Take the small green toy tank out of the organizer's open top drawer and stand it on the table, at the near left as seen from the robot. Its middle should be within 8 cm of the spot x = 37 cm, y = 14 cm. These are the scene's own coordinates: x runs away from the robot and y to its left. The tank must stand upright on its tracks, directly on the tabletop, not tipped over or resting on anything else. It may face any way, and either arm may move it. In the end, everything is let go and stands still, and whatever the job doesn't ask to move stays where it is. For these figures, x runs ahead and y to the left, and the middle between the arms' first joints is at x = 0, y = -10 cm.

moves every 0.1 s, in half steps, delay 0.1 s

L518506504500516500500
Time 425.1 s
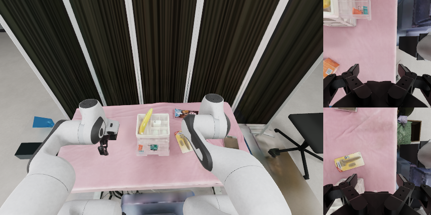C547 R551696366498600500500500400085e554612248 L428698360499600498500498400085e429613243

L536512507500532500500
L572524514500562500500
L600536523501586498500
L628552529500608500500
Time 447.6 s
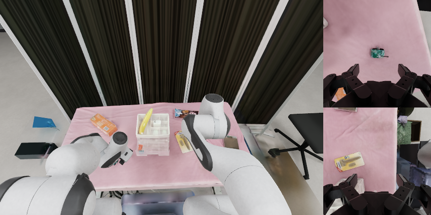C547 R551696366498600500500500400085e554612248 L425741367469593518450500413085e433604272

L500498504
L500498504
hold
hold
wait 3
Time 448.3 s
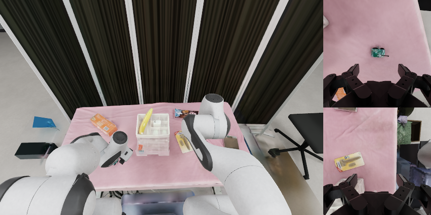C547 R551696366498600500500500400085e554612248 L425740367468593518450500413085e433604272

hold
hold
hold
hold
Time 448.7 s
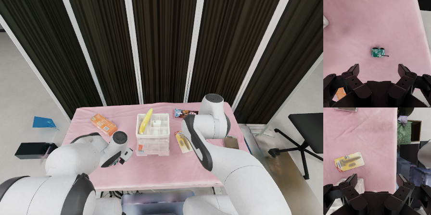C547 R551696366498600500500500400085e554612248 L425740367468593518450500413085e433604272

hold
hold
hold
hold
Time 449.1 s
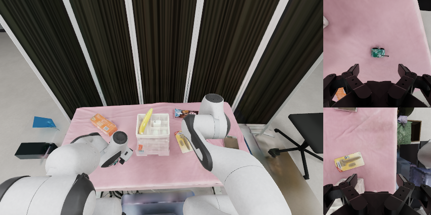C547 R551696366498600500500500400085e554612248 L425741367468593518450500413085e433604272

hold
hold
hold
hold
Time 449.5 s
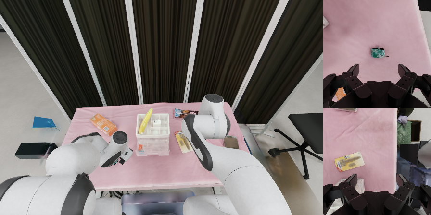C547 R551696366498600500500500400085e554612248 L425741367469593517450499413085e433604273

done
